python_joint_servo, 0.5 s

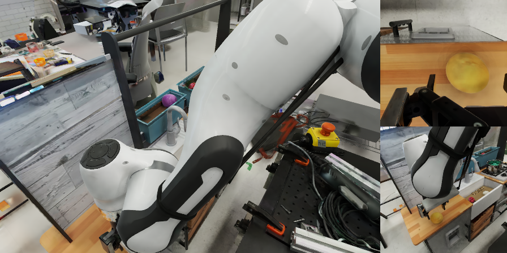R joints 28 59 4 -87 -10 147 35, 581 366 71, 2 -1 -100, -5 100 -1, 87. Camera 299 471 686, 46 -60 -65, -79 -61 0
arm.servo_j([0.494, 1.034, 0.071, -1.526, -0.167, 2.568, 0.615])
arm.gripper.move(0.087)

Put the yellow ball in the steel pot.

arm.servo_j([0.501, 1.130, 0.061, -1.445, -0.176, 2.610, 0.615])
arm.gripper.move(0.088)
